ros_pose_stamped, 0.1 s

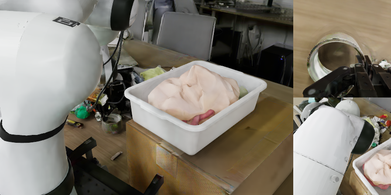R 511 438 47, 0 1 -100, -20 98 1, 6. Camera -128 -343 721, 66 56 -50, 65 -76 0
pose: {position: {x: 0.5115, y: 0.4382, z: 0.0474}, orientation: {x: -0.098, y: 0.995, z: 0.005, w: 0.003}}
gripper: {position: 0.0061}

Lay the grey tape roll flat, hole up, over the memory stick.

pose: {position: {x: 0.4718, y: 0.3887, z: 0.0876}, orientation: {x: -0.078, y: 0.997, z: -0.003, w: -0.001}}
gripper: {position: 0.0000}
